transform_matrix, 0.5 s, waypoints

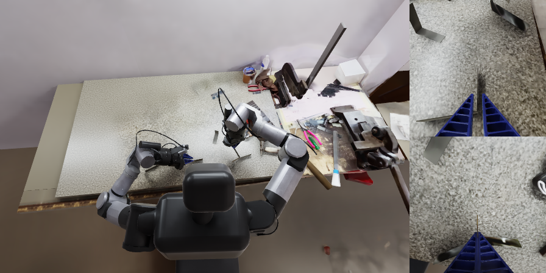R 392 -180 68, 0 1 -100, 42 -91 -1, 2. L 337 51 45, 15 -79 -59, -98 -20 1, 14. Camera -91 -14 1120, 47 -1 -88, -3 -100 -1
right matrix: 0.907 0.421 -0.001 0.392 0.421 -0.907 0.006 -0.180 0.002 -0.006 -1.000 0.068; gripper: 0.002
left matrix: 0.121 -0.981 0.154 0.337 -0.581 -0.196 -0.790 0.051 0.805 0.006 -0.594 0.045; gripper: 0.014

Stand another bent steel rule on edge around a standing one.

right matrix: 0.962 -0.272 0.003 0.383 -0.272 -0.962 0.007 -0.110 0.001 -0.007 -1.000 0.067; gripper: 0.000
left matrix: 0.295 -0.948 0.121 0.326 -0.834 -0.318 -0.451 0.150 0.466 0.032 -0.884 0.075; gripper: 0.022
